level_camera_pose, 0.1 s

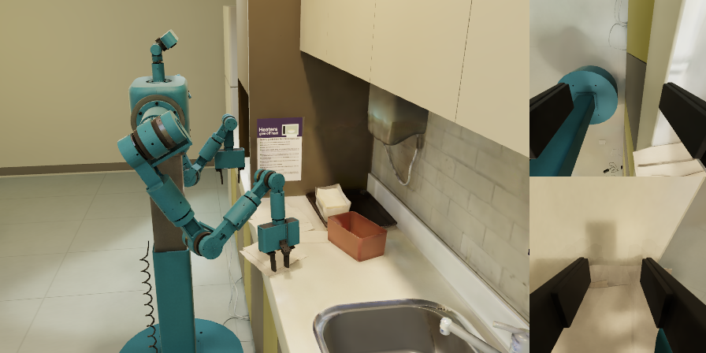R 52 852 1449, 5 99 -10, -87 -1 -50, 43. L -165 818 2180, 2 100 -1, 99 -2 14, 72. Camera 884, 0 34 94, 100 0 0
R513713612505599490413499450043 L459704795502600499599498514072

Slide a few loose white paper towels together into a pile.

R513714613504599490413499450043
